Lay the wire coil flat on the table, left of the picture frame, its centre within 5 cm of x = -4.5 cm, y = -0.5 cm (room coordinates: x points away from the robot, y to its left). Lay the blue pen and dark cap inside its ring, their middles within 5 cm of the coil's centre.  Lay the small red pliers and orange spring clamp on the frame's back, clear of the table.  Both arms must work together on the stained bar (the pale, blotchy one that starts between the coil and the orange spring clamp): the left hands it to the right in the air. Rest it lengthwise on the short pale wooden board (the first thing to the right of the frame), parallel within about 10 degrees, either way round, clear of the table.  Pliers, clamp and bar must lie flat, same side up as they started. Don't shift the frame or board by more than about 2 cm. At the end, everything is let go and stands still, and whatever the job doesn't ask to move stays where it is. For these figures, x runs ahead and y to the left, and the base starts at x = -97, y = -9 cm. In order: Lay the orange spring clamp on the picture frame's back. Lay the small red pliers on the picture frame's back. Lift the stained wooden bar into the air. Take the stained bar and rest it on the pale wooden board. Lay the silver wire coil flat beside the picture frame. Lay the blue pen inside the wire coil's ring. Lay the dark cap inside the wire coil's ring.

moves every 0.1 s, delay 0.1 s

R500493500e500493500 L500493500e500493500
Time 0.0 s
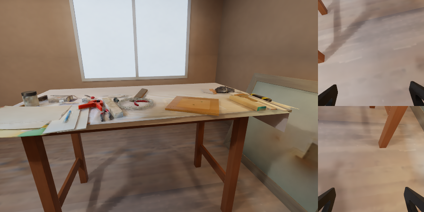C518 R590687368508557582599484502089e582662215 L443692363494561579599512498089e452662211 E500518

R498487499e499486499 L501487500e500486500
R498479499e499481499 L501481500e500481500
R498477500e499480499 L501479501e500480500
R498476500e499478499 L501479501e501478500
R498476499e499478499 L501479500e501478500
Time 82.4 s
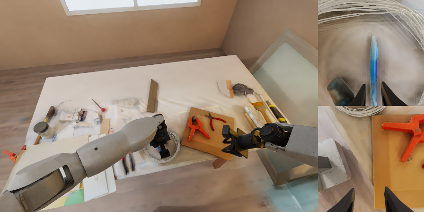C553 R569669320453586518535500594039e666575242 L496699334500600499406499467019e414623265 E500553

L470452490501489500500
L454465481501484500500
L443477472499482501500
L439484466498481502500
L442484466498480501500e448471467
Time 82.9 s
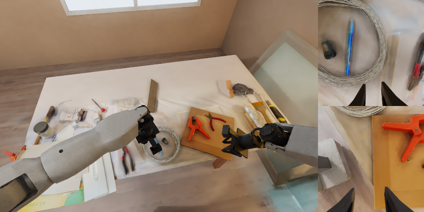C553 R569669320453586518535500594039e666575243 L480677328501600502416502446019e397615258 E500553

L444480467499481501500e450466467
L461483483500487501500e467475479
L479490492500494501500e483487488
L495497497
L504499498
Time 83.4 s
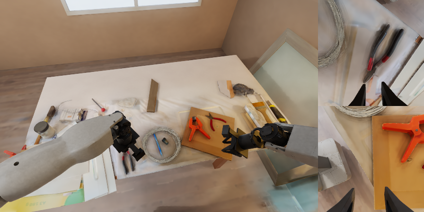C553 R573668321453586518536500593039e669574242 L466671321499600500428499430019e385605250 E500553

L504499497
L502499498
L501499498
hold
hold
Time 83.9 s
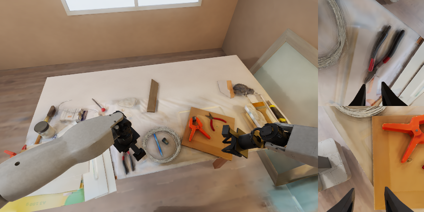C553 R573668321453586518536500593039e669574242 L467671320499600500428500431019e385605250 E500553

hold
hold
hold
hold
hold
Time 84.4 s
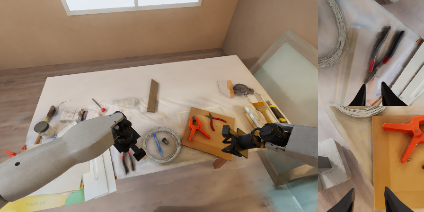C553 R573668321453586518536500593039e669574242 L467671320499600500428500431019e385605250 E500553

hold
hold
hold
hold
hold
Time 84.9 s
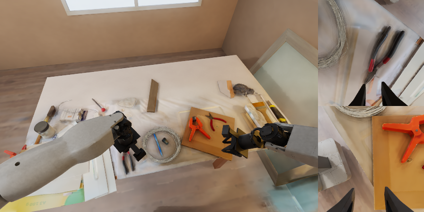C553 R573668321453586518536500593039e669574242 L467671320499600500428500431019e385605250 E500553

done
